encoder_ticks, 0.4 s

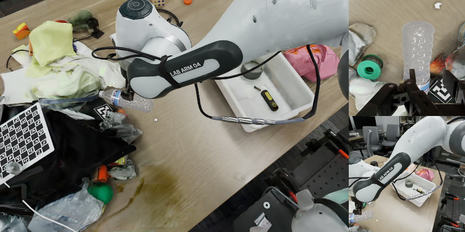R joints 20 56 10 -75 -9 140 -9, 684 379 112, 11 12 -99, -66 75 2, 42. Camera 245 499 794, 38 -25 -89, -55 -84 0
2281,2686,2161,1195,1950,3636,1948,42

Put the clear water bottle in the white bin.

2280,2703,2159,1216,1936,3619,1947,42
